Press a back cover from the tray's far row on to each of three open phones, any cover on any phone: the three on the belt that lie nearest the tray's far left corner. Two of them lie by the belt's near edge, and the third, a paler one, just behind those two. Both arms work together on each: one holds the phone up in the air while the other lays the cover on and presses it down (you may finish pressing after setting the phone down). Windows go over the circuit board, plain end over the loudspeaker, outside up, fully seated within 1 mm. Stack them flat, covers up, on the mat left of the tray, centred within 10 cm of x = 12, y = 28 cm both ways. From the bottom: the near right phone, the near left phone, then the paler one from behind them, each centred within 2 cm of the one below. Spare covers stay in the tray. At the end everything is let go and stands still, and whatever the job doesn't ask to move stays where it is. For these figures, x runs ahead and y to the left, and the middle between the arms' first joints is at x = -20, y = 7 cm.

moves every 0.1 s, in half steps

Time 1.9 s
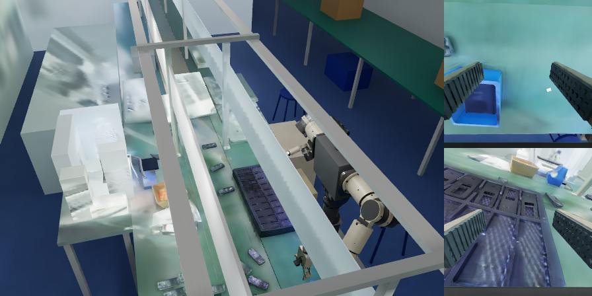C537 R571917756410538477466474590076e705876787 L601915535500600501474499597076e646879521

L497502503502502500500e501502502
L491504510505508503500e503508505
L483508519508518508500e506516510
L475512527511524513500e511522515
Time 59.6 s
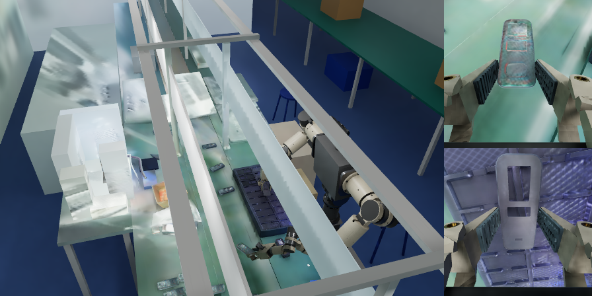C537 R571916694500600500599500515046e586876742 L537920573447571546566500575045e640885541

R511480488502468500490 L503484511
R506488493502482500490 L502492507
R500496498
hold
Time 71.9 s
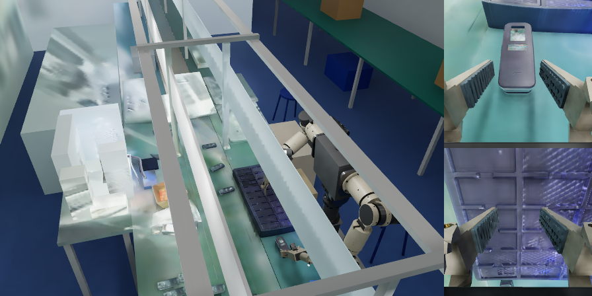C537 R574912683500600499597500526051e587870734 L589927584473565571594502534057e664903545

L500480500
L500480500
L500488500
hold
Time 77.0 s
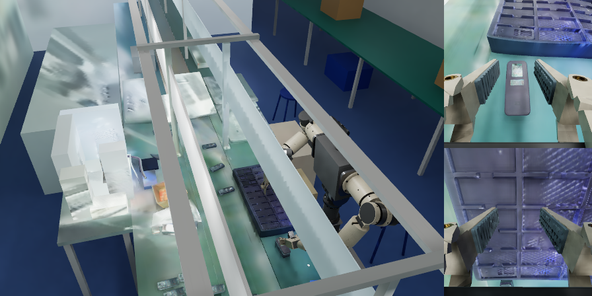C537 R574912683500600499597500526051e587870734 L586912592476565572595500532044e653898552

hold
hold
hold
hold
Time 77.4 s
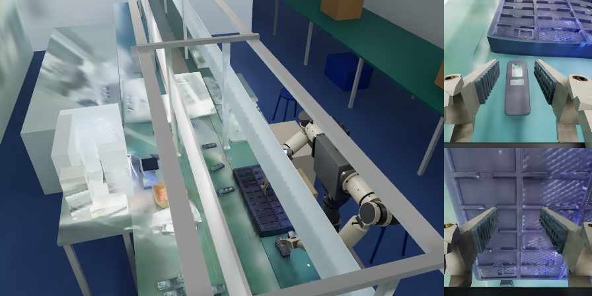C537 R574912683500600499597500526051e587870734 L586912592476565572595500532044e653898552

hold
hold
hold
hold
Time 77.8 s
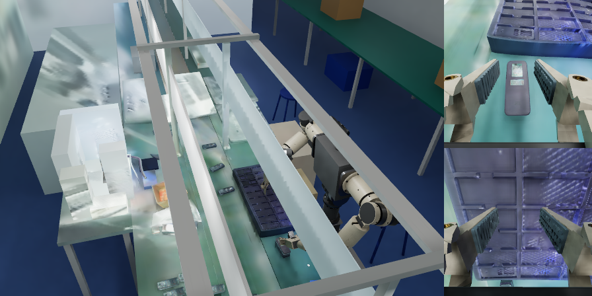C537 R574912683500600499597500526051e587870734 L586912592476565572595500532044e653898552

done
